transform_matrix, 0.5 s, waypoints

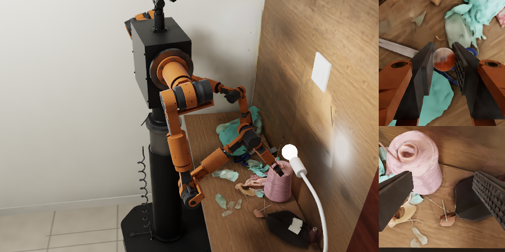R 416 -324 242, 58 5 -82, 9 -100 0, 68. L 474 36 97, 18 -18 -97, -70 -71 0, 19. Base. Camera -343 -1446 1359, 25 79 -56, 95 -30 0
right matrix: 0.812 0.088 0.577 0.416 0.069 -0.996 0.055 -0.324 0.579 -0.005 -0.815 0.242; gripper: 0.068
left matrix: 0.686 -0.704 0.182 0.474 -0.682 -0.710 -0.178 0.036 0.254 -0.002 -0.967 0.097; gripper: 0.019
base: 0.000 0.000 0.000

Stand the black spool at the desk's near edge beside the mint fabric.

right matrix: 0.812 0.088 0.577 0.416 0.069 -0.996 0.054 -0.324 0.580 -0.004 -0.815 0.242
left matrix: 0.420 -0.899 0.120 0.309 -0.869 -0.437 -0.231 0.105 0.260 -0.007 -0.966 0.092; gripper: 0.015
